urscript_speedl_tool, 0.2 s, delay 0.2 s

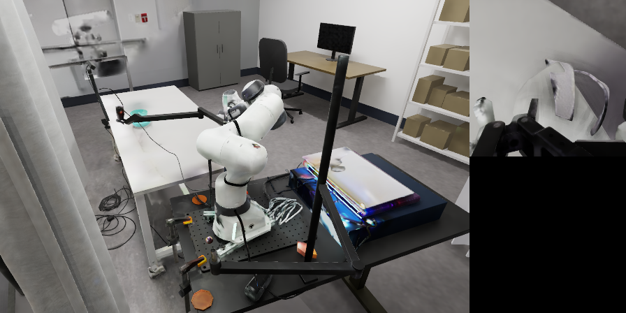R -4 825 1584, 7 97 25, 87 6 -49, 87. Camera 836, 0 51 86, 100 0 0

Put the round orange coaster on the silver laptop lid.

speedl(in_tool([0.023, 0.024, -0.172, 0.00, 0.00, 0.00]), a=5)
rq_move(0)
